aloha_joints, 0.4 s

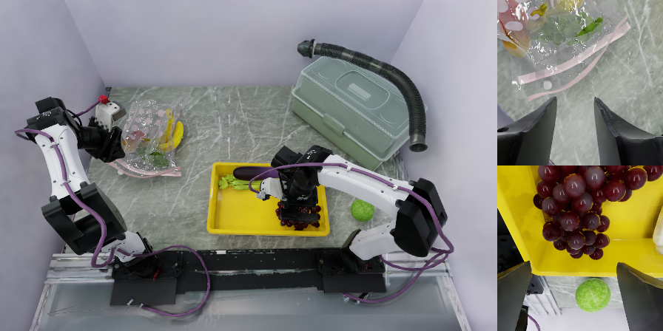R joints 48 79 58 -69 -3 -38, 141 -170 104, -3 4 -100, 100 -7 -3, 88. L joints 30 83 80 -70 38 62, 289 381 207, 51 -41 -76, -62 -79 1, 39. Camera -206 22 942, 51 -2 -86, -2 -100 1
[0.531, 1.454, 1.401, -1.218, 0.657, 1.079, 0.45, 0.835, 1.382, 1.020, -1.207, -0.044, -0.667, 0.99]

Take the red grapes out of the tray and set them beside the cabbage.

[0.531, 1.454, 1.401, -1.218, 0.657, 1.079, 0.45, 0.830, 1.390, 0.863, -1.012, -0.054, -0.728, 1.00]
